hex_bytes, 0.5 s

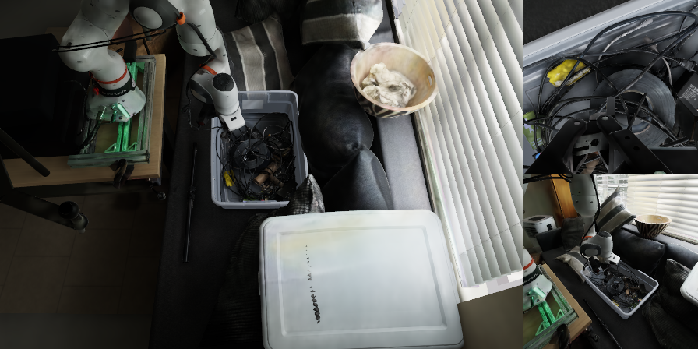R -131 1260 821, 0 100 6, 32 -6 95, 59. Camera 1149, 0 89 45, 100 0 0

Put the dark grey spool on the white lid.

7449B4A388406A14C8556
